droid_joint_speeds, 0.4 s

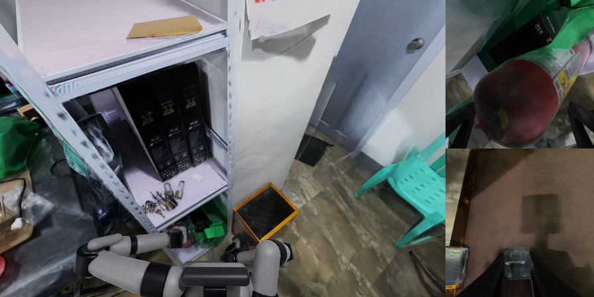R joints -23 27 -96 -85 -83 68 -80, 285 -157 221, 26 -54 -80, 90 43 0, 24. L joints -85 72 -113 -141 14 53 4, 302 185 523, 58 2 -82, -82 2 -57, 89. Camera -88 -32 1579, 64 2 -76, 1 -100 -2

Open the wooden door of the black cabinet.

[0.01, 0.00, -0.01, 0.00, 0.01, 0.01, 0.00, 0.89, 0.00, 0.00, 0.00, 0.00, 0.00, 0.00, 0.00, 0.01]
